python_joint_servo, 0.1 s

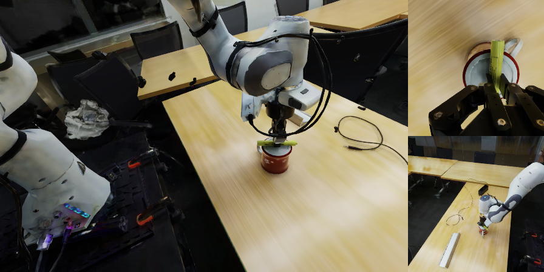R joints -23 37 13 -116 -18 151 36, 589 -89 108, 0 0 -100, 56 83 0, 16. Camera 272 -415 558, 20 72 -67, 90 -40 -17
arm.servo_j([-0.397, 0.654, 0.231, -2.020, -0.318, 2.636, 0.636])
arm.gripper.move(0.016)

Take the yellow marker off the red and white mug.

arm.servo_j([-0.399, 0.648, 0.232, -2.029, -0.318, 2.638, 0.636])
arm.gripper.move(0.000)
